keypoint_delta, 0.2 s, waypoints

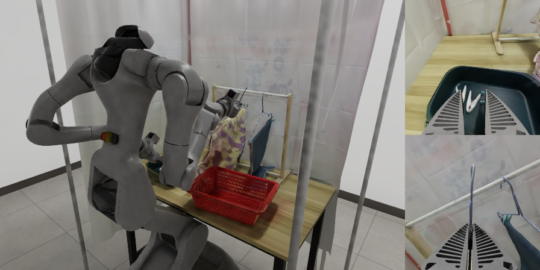R 187 345 1403, 48 10 87, 76 44 -47, 5. L -206 662 1378, 38 67 64, 83 6 -55, 48. Camera 734, 0 34 94, 100 0 0

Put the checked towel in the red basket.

R500500500504502498496498502 L501464497504496503494498504
